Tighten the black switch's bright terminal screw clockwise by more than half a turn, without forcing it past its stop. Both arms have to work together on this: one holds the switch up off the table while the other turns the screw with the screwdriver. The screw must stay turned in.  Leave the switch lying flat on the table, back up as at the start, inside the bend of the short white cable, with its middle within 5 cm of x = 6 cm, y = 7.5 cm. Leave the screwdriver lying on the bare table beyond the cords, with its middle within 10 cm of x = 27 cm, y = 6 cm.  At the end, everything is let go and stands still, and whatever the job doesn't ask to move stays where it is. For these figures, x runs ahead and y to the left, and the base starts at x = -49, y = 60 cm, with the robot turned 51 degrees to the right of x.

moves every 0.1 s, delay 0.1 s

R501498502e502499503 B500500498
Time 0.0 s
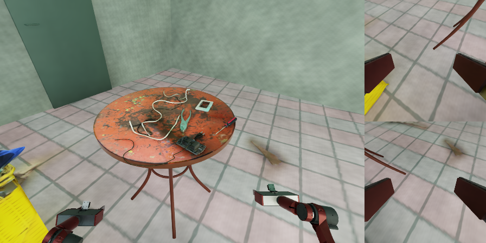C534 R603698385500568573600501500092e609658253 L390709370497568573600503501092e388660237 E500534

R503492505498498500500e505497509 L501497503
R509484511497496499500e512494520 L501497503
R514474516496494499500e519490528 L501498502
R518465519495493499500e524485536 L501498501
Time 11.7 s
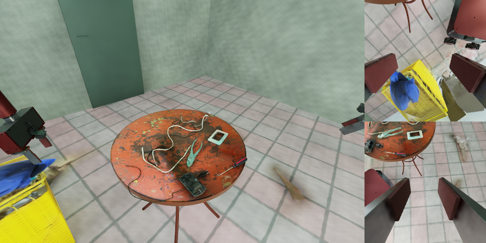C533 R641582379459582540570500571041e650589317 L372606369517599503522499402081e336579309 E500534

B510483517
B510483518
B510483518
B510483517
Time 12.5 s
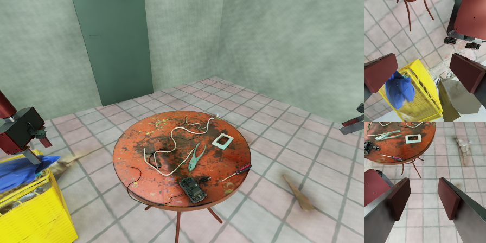C533 R642589377459582541571500570041e650596315 L373613369517599503521499402081e336586309 E500534

B509483518
B510483518
B510483517
B510483517
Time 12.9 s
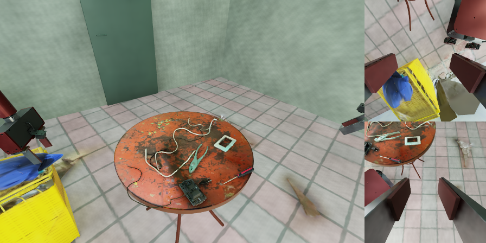C533 R643583377460582541571500570041e651590315 L374608371517599503520499402081e337581311 E500534

B510483517
B510484518
B510484518
B510484518
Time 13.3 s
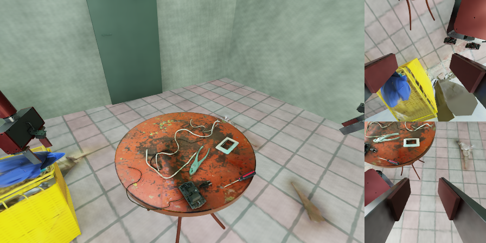C533 R641588376459582541571500571041e650595314 L372612366517599503521499402081e336585306 E500534

B509483518
B509483518
B509483518
B510483517
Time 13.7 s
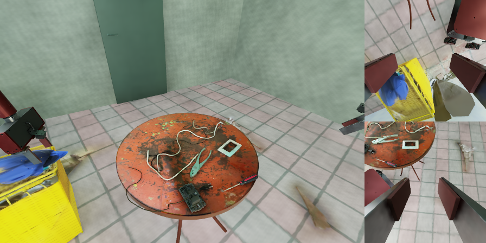C533 R642587375459582540570500571041e651594314 L373611365517599503522499402081e338584304 E500534

B510483517
B510483518
B510483518
B510483518
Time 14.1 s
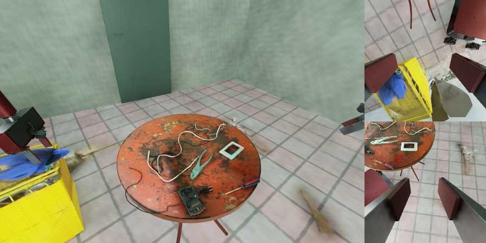C533 R642589376459582541571500570041e650596313 L373614368517599503520499402081e336587308 E500534

B509484518
B509484518
B509484517
B510483517
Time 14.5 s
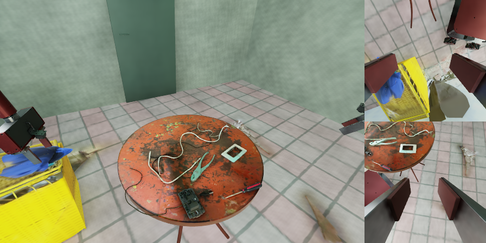C533 R642590375459582541571500571041e650597313 L373615367517599503521499402081e336588307 E500534

B510483518
B510483518
B510483518
B509483518
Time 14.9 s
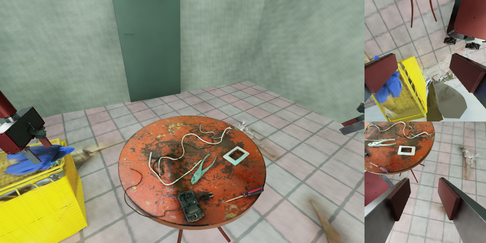C532 R642584378459582540570500571041e651591316 L373609367517599503522499402081e338581306 E500534

B509483518
B509483517
B510483517
B510483517
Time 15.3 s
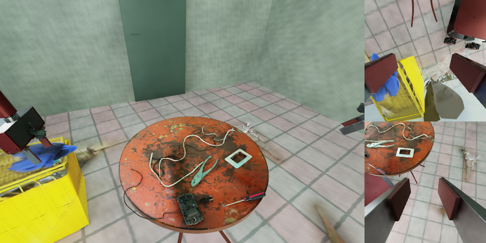C533 R643595372460582541571500570041e651602310 L374620365517599503520499402081e337593305 E500534

B510483518
B510483518
B509484518
B509484518
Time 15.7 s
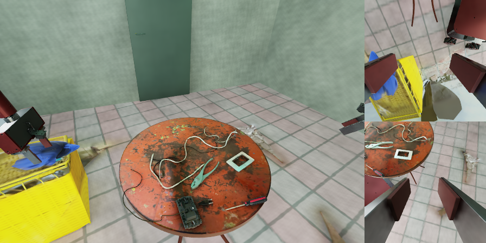C534 R641593371460582541572500570041e648600309 L371618366517599503519499402081e335591307 E500534

B509484518
B509483518
B510483518
B510483517
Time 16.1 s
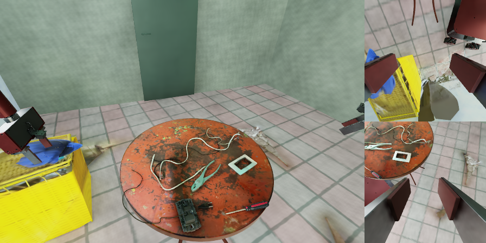C533 R642588375460582541571500570041e650595313 L373613370517599503520499402081e336586310 E500534

B510483517
B510483517
B509483518
B509483518
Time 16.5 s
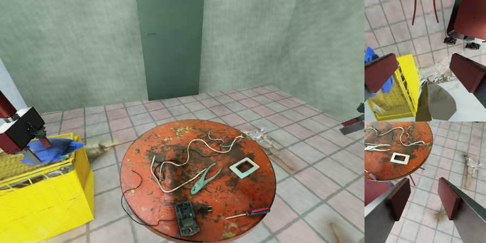C534 R643590374460582541572500570041e651597312 L374614370517599503519499402081e337587310 E500534

B509483518
B509483518
B510483518
B510483517
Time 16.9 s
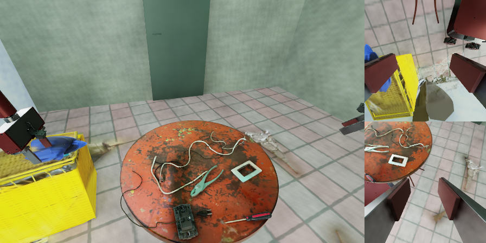C534 R641586373459582541571500571041e650593311 L372611365517599503521499402081e336584304 E500534

B510483517
B509484517
B507488513
B504492509
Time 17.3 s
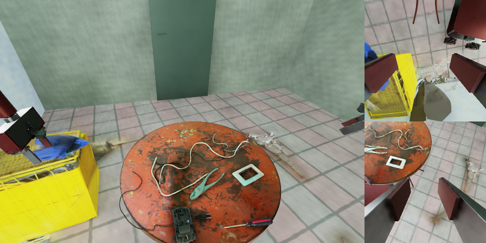C533 R637588372459582541570500571041e646595309 L368613362517599503521499402081e332586302 E500534

hold
hold
hold
hold
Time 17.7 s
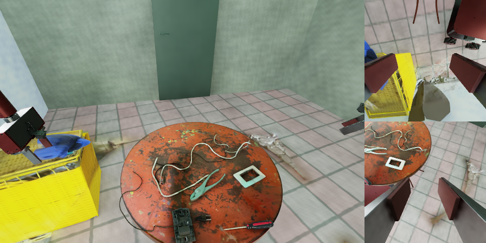C535 R644591364460582542572500569041e651598302 L374615361517599503519499402081e337588301 E500535

hold
E500575
E500575
E500529
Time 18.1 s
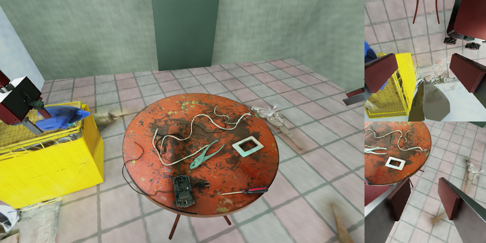C544 R644587363460582542572500569041e651594301 L374612360517599503519499402081e337584300 E500544

hold
hold
hold
L505503500499500500500e504501503
L521513501497500501500e514507510
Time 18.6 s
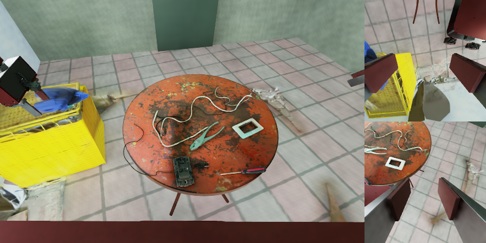C548 R643587373460582541571500570041e651594311 L374612365517599503520499402081e339585306 E500549

L543525500495500503500e527516517
L564534497494501503500e540524522
L581539493494502504500e553529524
L595540486495502504500e564532524
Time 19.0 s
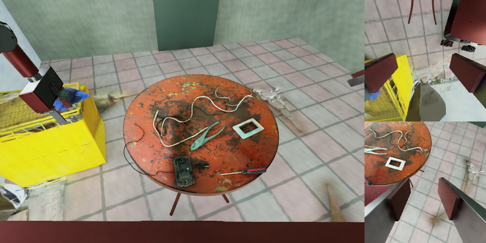C548 R643587373460582541571500570041e651594311 L396624365512599495521493402081e352593313 E500549

L606536478497502504500e574533520
L613529469499503503500e582531515
L616520460501503501500e585527508
L614510453503502499500e586521501
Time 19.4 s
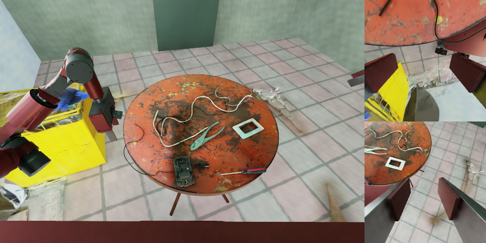C548 R643587373460582541571500570041e652594311 L442638354506599492520491402080e384606320 E500549

L606500449504502498500e584515495
L596491449505502496500e578509490
L582485451505501494500e568504487
L565483457504500494500e555501487
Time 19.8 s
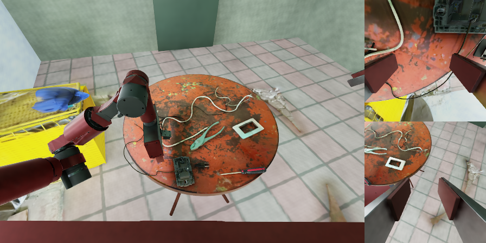C548 R643587373460582541571500570041e652594310 L485638333510599498519497402080e417612319 E500549

L547484467503500495500e541498489
L527489481502500497500e524498493
L510495493e509499497
L502499498
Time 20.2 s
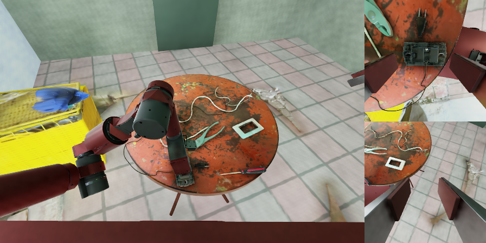C548 R643587373460582541571500570041e652594311 L503632321516599502519499402080e433612315 E500549

hold
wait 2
R498502501500499500500e499502500
R494508501501497499500e499507497
R488516501503493499500e500515493
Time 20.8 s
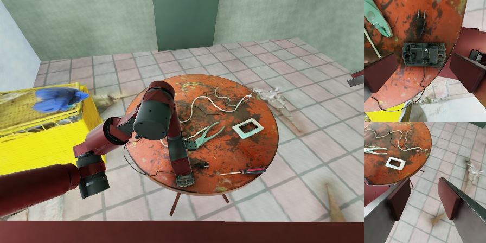C548 R643588373459582541570499571041e651595310 L503632321516599503519499402080e434612315 E500549

R480523500504490499500e501522488
R473530498504487499500e501527484
R467536494504484500500e501531480
R461540488504483502500e501535476
